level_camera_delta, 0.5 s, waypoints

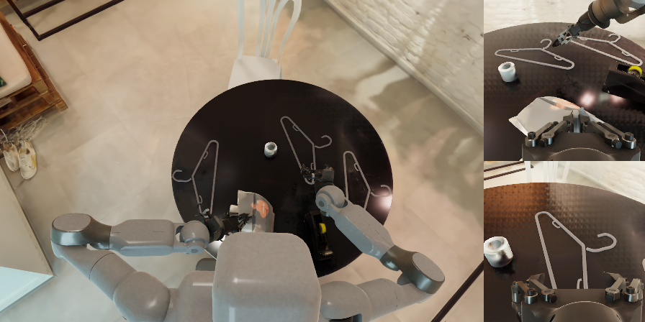R 299 1278 595, -1 66 75, 100 -1 2, 88. L 14 1200 340, 64 63 45, 58 1 -82, 10. Camera 1389, -1 90 43, 100 1 0

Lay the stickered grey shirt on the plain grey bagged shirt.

R500500500500500500501 L473566472498500501490
